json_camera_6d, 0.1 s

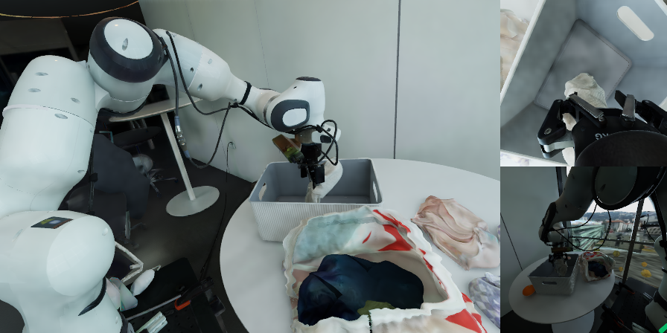R 202 59 832, 12 87 48, -23 -45 86, 87. Camera 556, -20 -90 -40
{"arm": {"position": [0.202, 0.059, 0.832], "rotation": [-0.964, 0.219, -0.148, -0.234, -0.445, 0.864], "gripper": 0.087}}

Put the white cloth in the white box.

{"arm": {"position": [0.196, 0.056, 0.830], "rotation": [-0.871, 0.320, -0.373, -0.483, -0.415, 0.771], "gripper": 0.088}}
